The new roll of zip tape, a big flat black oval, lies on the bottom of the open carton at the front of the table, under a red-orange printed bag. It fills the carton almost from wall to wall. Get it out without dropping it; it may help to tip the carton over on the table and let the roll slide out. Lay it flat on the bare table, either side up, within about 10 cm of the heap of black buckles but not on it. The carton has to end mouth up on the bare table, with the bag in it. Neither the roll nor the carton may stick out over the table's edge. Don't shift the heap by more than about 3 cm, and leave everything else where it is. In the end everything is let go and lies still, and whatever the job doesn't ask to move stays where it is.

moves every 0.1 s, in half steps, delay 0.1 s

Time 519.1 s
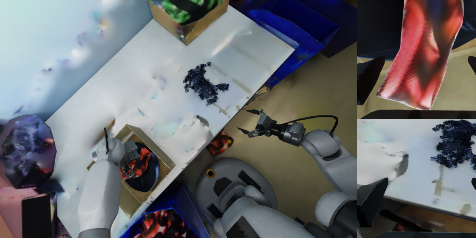C579 R559687277427555540550503587099e658644169 L411699211482592466560483422099e444577170

L496514490
L497514491
L497514491500502500500e489514489
L494512491e487514487
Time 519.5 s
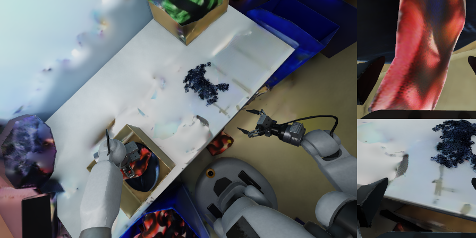C579 R559687277427555540550503587099e658644169 L410702209481592466560483422099e443579169

L501510493
L501504496500498500460
L500502497500498500460
L500502497500500500460
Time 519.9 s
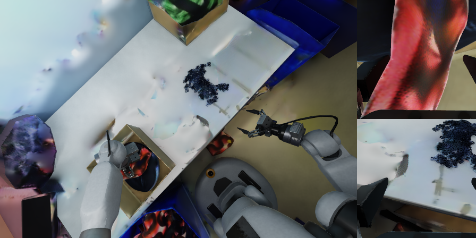C579 R559687277427555540550503587099e658644169 L410703208481592466560483422089e441580168

L500502500500500500460
L499500499500500500460
L500500497500500500460
L499500499500500500460
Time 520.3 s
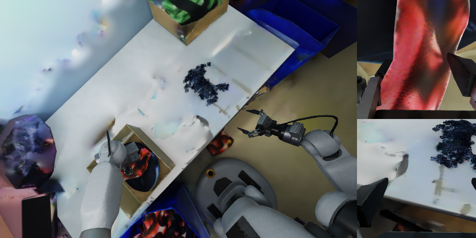C579 R559687277427555540550503587099e658644169 L410703208481592466560484422055e441580168

L500500500500500500460
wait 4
L499456496
L497410494
L489382497
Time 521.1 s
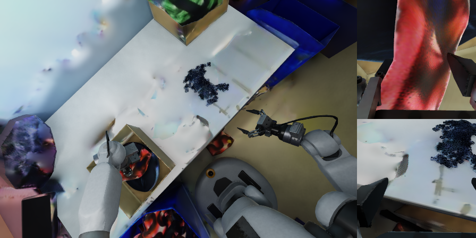C579 R559687277427555540550503587099e658644169 L410698207482592466560483422055e442577166

L490386493
L485394479
L475396469
L460410447
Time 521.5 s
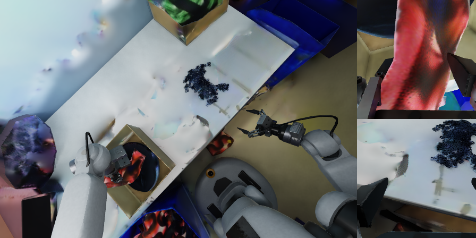C579 R559687277427555540550503587099e658644169 L407676205482592466560483422055e444564159

L453422437
L453450432500496500490e510460456
L458470440e513468470
L457478442499496501490
